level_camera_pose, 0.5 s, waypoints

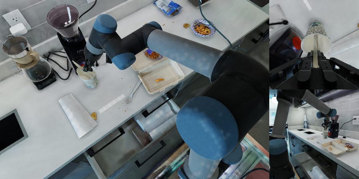R -226 687 456, -45 89 -4, 8 0 -100, 10. Camera 841, 0 90 44, 100 0 0
R443672364455589496508500400010

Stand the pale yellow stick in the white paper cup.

R444682363456590495508498400000
